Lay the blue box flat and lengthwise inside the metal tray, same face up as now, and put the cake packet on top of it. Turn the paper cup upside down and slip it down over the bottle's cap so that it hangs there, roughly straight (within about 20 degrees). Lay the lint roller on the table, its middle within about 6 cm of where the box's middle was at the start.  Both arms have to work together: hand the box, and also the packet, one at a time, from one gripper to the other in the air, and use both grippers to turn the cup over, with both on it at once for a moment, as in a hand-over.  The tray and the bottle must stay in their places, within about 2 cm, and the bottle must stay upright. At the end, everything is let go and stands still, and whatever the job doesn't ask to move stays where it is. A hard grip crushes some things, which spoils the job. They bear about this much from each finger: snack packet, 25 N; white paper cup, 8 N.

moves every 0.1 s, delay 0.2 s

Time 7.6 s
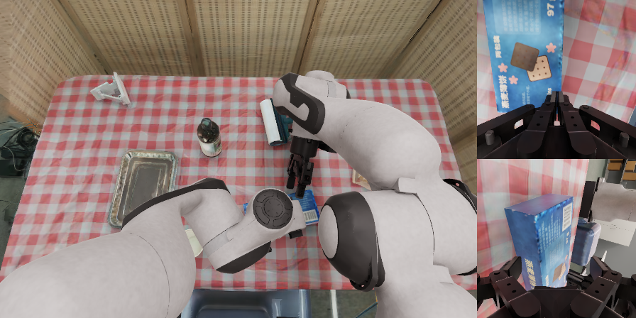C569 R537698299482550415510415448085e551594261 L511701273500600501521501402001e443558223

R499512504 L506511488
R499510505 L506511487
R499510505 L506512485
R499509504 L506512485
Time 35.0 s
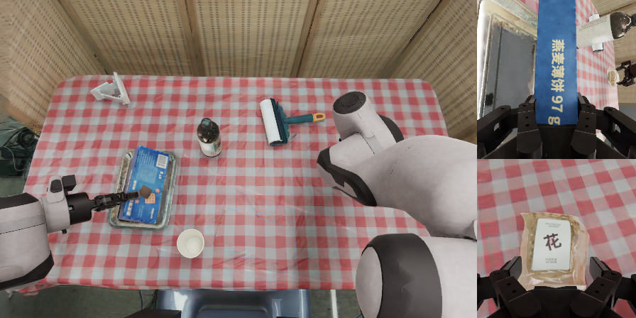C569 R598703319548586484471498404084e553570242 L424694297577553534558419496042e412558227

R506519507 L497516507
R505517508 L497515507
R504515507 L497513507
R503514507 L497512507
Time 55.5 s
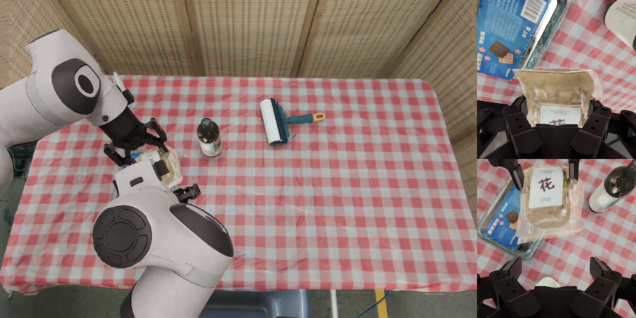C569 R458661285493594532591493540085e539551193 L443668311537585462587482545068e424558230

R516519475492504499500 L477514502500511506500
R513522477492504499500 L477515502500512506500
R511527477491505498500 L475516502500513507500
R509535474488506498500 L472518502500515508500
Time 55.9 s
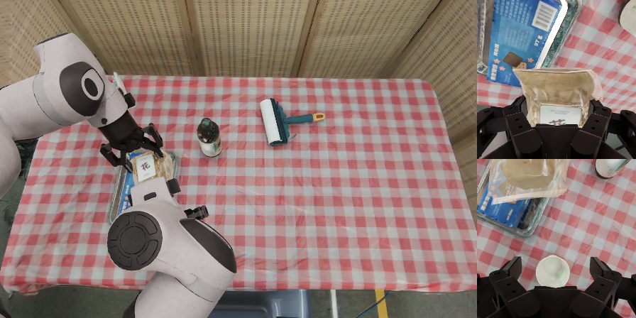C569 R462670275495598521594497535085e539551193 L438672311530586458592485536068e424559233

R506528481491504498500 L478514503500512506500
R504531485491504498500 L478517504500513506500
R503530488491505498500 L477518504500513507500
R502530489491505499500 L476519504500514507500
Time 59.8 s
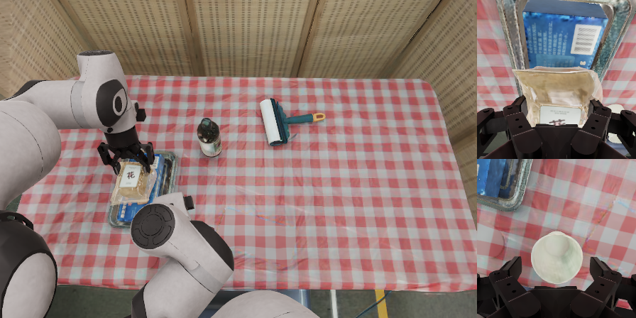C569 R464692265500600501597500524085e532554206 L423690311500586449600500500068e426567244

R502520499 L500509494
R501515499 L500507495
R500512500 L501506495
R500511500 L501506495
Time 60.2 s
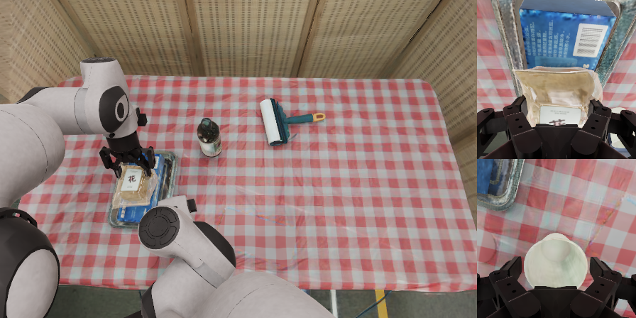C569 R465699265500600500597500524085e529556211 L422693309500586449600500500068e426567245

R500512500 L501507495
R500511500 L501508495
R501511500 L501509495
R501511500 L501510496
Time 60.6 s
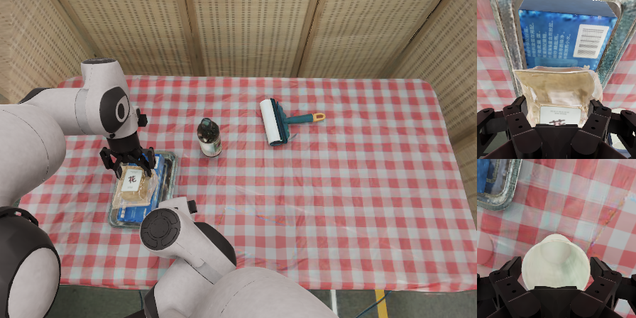C569 R465701265500600500597500524085e528557213 L422694309500586449600500500068e426567245

R500509500 L501510496
R500507500 L501509496
R500505500 L501509496
R500503501 L501509497
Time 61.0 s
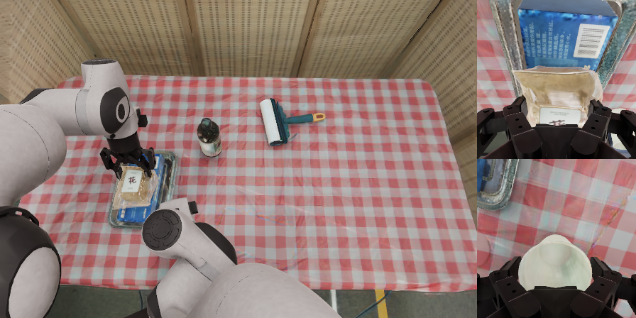C569 R465703265500600500597500524085e527558215 L422694309500586449600500500068e426568245

R500503501 L501508497
R500503501 L501507498
R500503501 L501505498
L501505498
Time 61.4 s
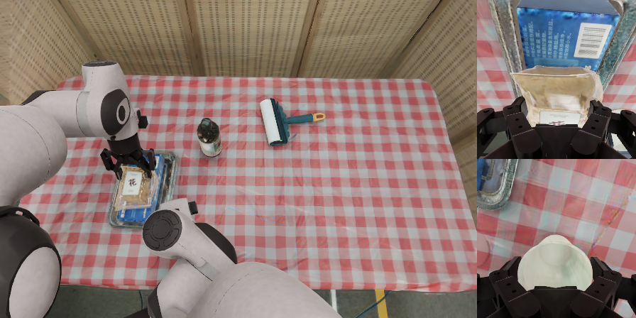C569 R465704265500600500597500524085e527558215 L422695309500586449600500500068e426568245

L501505498
L501505498
L501505498
L501505498
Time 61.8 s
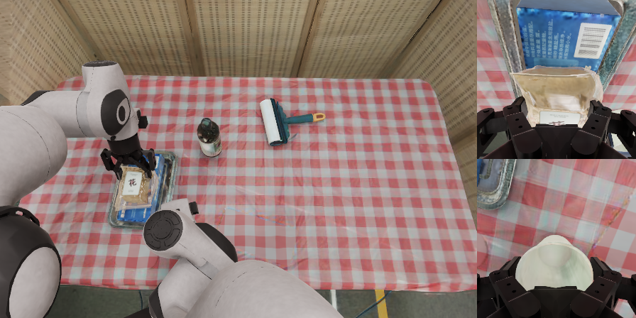C569 R465705265500600500597500524085e527558216 L422695309500586449600500500068e426568245

L501505498
L501505498
L501505498
L501505498
R500500499499500500481 L501505498501500500517
R500500499499500500481 L501505498501500500517
R500500499499500500484 L501505498501500500516
L501501497
L501496498
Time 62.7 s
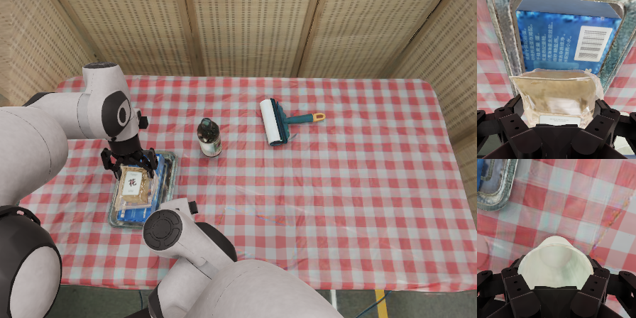C569 R465704265500600501597500524067e527558216 L422696309500587450600500500080e426568245

L501494500
L501494500
L501494500
L501494500
L501495500
L501496499
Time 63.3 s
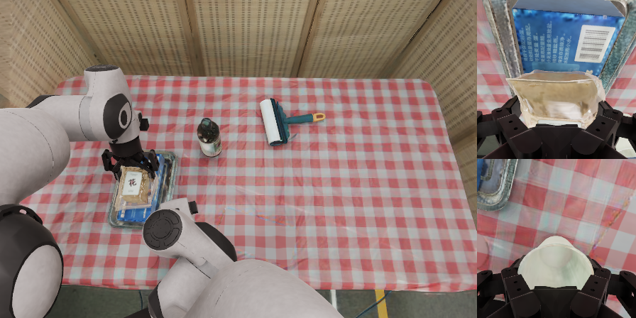C569 R465705265500600500597500524066e526558216 L422698308500587450600500500085e426568246

R500494499 L500494500
R500488500 L500491502
R500475500 L500482507
R501462501 L500475513
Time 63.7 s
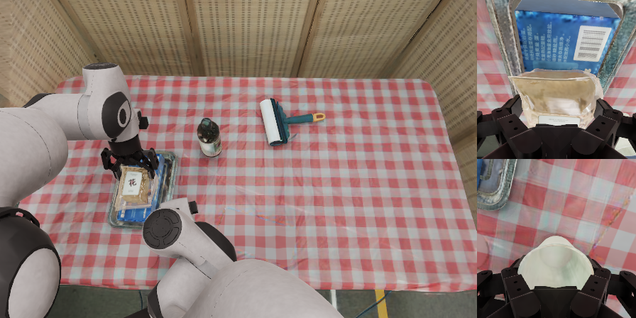C569 R465705265500600500597500524066e527558216 L422696309500587451600500500085e426567245

R509457500497497505500 L500466520
R518456500493494511500 L500460524
R521466500495494510500 L499470519
R524468501494494512500 L499473512496501495500
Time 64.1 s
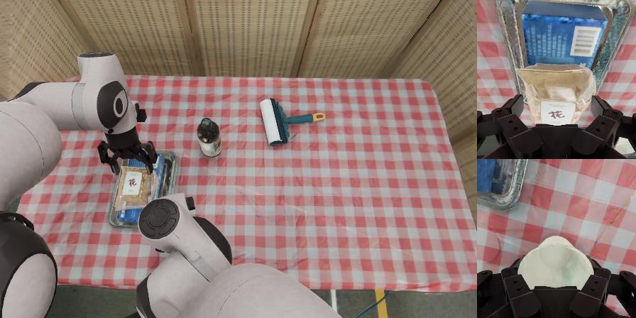C569 R463698265497600494597505525066e529557213 L423689312500587451600500500085e426566244

R523469498492493514500 L498475504493503490500
R518465498490492517500 L499476496491505483500
R515461501489491518500 L499477492490505478500
R509458505489492520500 L500480487490505475500
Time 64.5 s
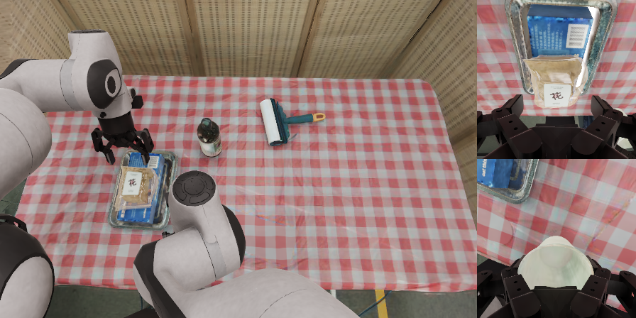C569 R467690266483597482593522529066e534554208 L423678315502585448600495497085e425566243

R503458507489492521500 L501482485491505473500
R498459507489492522500 L503483483491504473500
R496462507489492522500 L505484483492504472500
R493464507489493522500 L506484482493503472500
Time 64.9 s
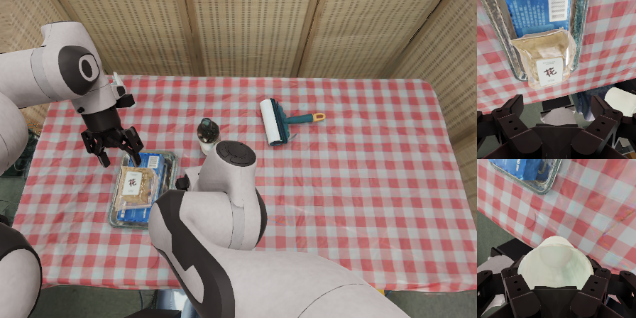C569 R468680267465587466583546532066e537553206 L422671309517577439596472491085e422566243

R490468508489493522500 L507484482494503472500
R487472509489494522500 L507484481494503472500
R485475510488494523500 L507484481495502471500
R483477510488494523500 L507485480496501471500
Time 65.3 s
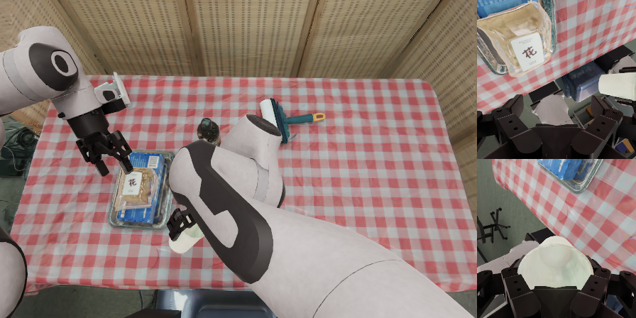C569 R465667268449572453566568531066e539553209 L423665302532566432585448490085e418566243

R482478511488494523500 L508487479496500471500
R480480511489495523500 L508489477497499471500
R478480511489496524500 L510489476497499470500
R477482509489496524500 L511489475498498470500
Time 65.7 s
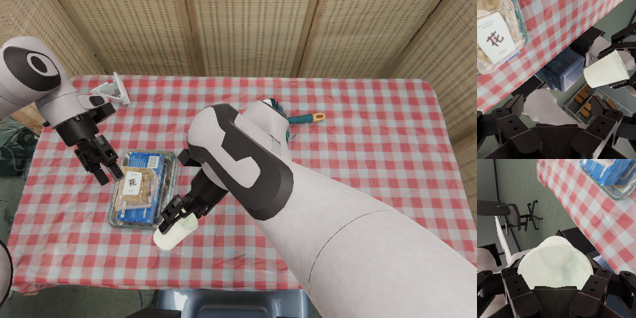C569 R460658270436551442545586525066e539556217 L424659294546552429567427490085e415566242

R476484508489496524500 L512489475498497471500
R476488507490497522500 L513489475499496471500
R476492505491497520500 L514489475499496471500
R483496503494498513500 L511492483500496479500
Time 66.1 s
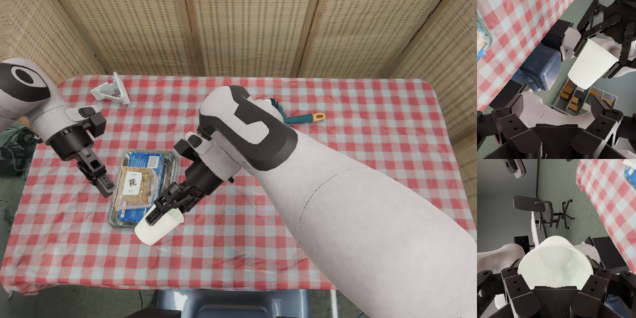C569 R452652273428526436521597516066e538561228 L426655286559536427544410491085e412566242

R489498501496498508500 L512493485500495481500
R493498500497499505500 L513493486501495482500
R496496500498499504500 L513493486501495482500
R498497499 L510494490500496486500
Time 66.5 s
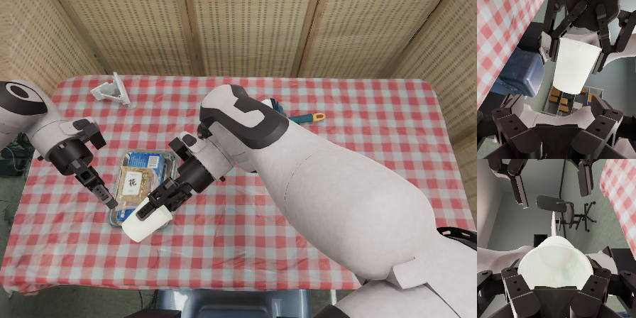C569 R447651274426511434506599510066e536567236 L428653281566523428526404493085e410566241

R500498498 L509495491500496488500
R500499498 L509495493501495489500
R500499498 L510495494501495489500
R500499498 L510495494501495489500
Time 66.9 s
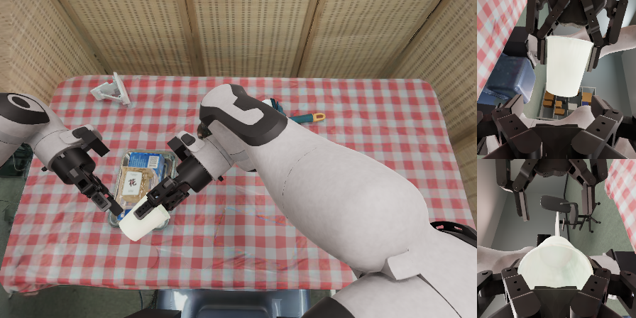C569 R446650274426508433503600509066e536568237 L431652277570514430512401493085e409566241

L508495495500496490500
L508496495500496491500
L508496496500496491500
L507497498500496493500
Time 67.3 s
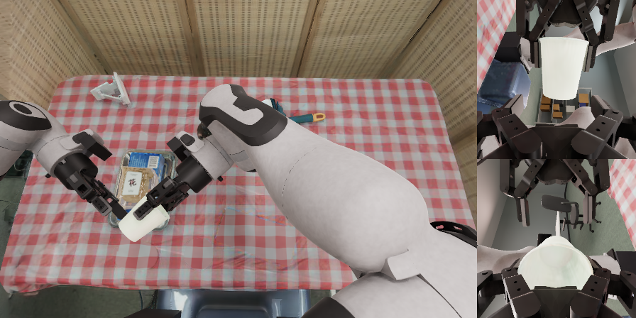C569 R446650274426508433503600508066e536568237 L433651275572508431504400492085e408566240

L505497500500496495500
L503497501500496496500
L503497502500497497500
L503497502500497497500
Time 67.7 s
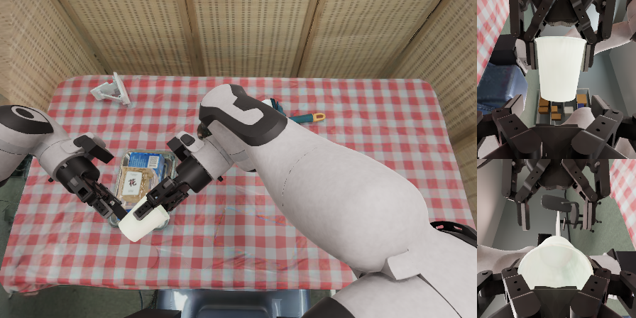C569 R446650274426507433502600508066e536568237 L434651273573505432500400492085e408566240

L503497502500497497500
L502498501500498497500
hold
hold
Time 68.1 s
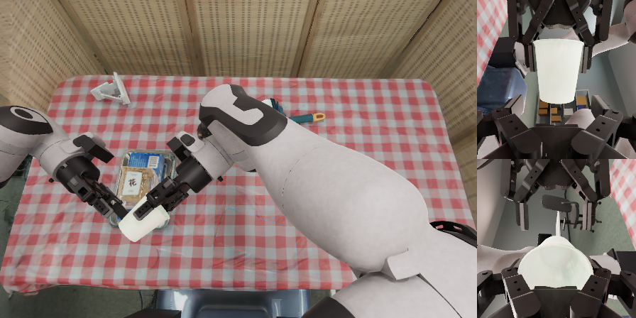C569 R446650274426507433502600508066e536568237 L434651274574504433498400492085e408566240

hold
hold
hold
hold
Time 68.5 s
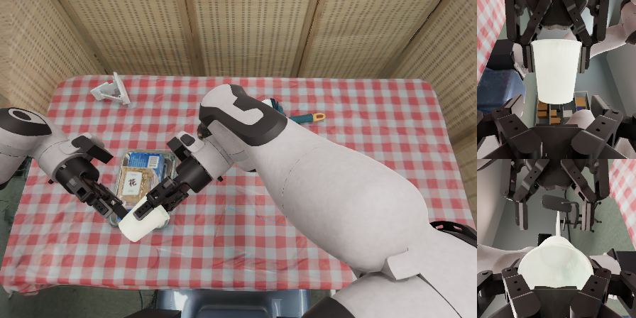C569 R446650274426507433503600508066e536568237 L434650274575503434497400492085e407566240

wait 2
L502501497
L505502494501502500500
L512503488
L518503482
L522504478
L523504479
L521504481502500503500
